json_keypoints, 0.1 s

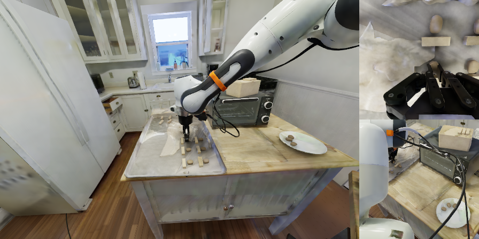R 692 147 22, -1 0 -100, -79 61 0, 15. Camera 298 483 428, 71 -53 -47, -63 -78 -7
{"arm": {"points": [692.6, 147.2, 142.1, 705.5, 136.3, 22.1, 678.0, 157.4, 22.2]}}

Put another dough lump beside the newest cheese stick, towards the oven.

{"arm": {"points": [691.3, 147.1, 142.3, 720.3, 123.8, 22.1, 660.6, 169.6, 22.4]}}
